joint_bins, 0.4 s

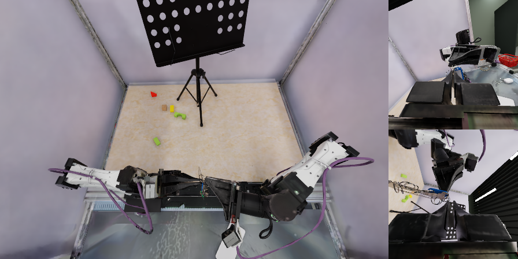R joints 125 49 48 -4 46 -105, -24 -8 376, 19 98 -6, -28 11 95, 11. L joints -97 30 21 35 1 18, -17 30 357, -10 -89 45, -96 -2 -27, 2. Camera -111 19 860, 48 3 -87, 0 -100 -4

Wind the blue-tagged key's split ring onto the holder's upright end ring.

128 128 128 129 128 128 29 127 128 129 124 127 128 0
